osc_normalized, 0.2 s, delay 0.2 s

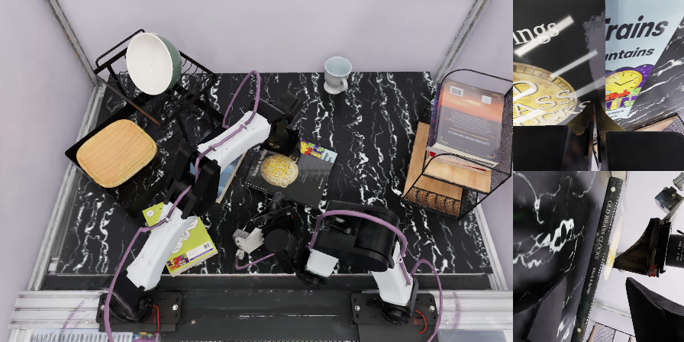R 265 -33 38, 89 34 -31, 28 12 95, 63. L 424 -87 47, 24 -22 -95, 87 -38 31, 0. Camera -172 10 975, 50 1 -86, 1 -100 -1

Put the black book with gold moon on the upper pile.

[0.120, -0.015, -0.002, 0.000, -0.004, -0.066, -0.45, 0.000, 0.000, 0.000, 0.000, 0.000, 0.000, 1.00]
